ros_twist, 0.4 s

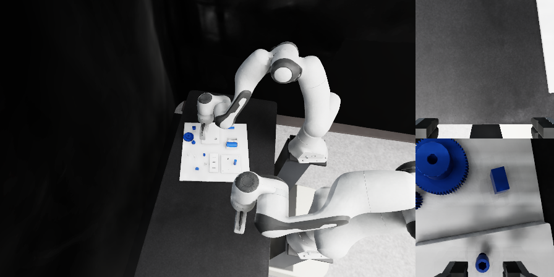R 561 -258 49, -1 -1 -100, -1 -100 1, 29. L 324 256 301, -4 0 -100, 0 -100 0, 78. Camera 400 562 1298, 10 -52 -85, -98 -18 0

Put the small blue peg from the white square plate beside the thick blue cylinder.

right_twist: {linear: {x: 0.000, y: 0.000, z: -0.002}, angular: {x: 0.00, y: 0.00, z: 0.00}}
right_gripper: {position: 0.031}
left_twist: {linear: {x: 0.000, y: 0.000, z: 0.000}, angular: {x: 0.00, y: 0.00, z: 0.00}}
left_gripper: {position: 0.078}
